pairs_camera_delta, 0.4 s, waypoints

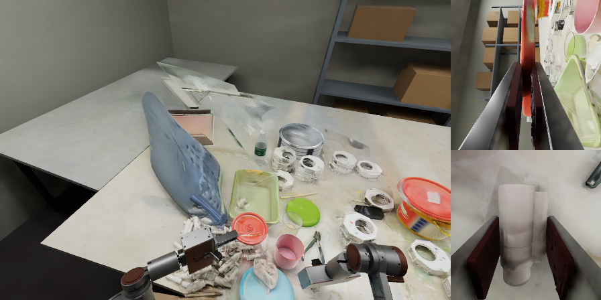R 304 454 734, -4 66 75, 99 -8 12, 29. L 25 269 675, 90 -25 34, -2 79 62, 5. Base. Camera 838, 1 -78 -62

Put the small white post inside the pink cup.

R: position x=+3 y=-68 z=-54 rotation rx=-0.4 ry=+0.5 rz=+0.0 grip=-29 | L: rotation rx=+0.0 ry=+0.1 rz=+0.0 grip=-5 | base forward=+0 left=+0 turn_left=+0.0
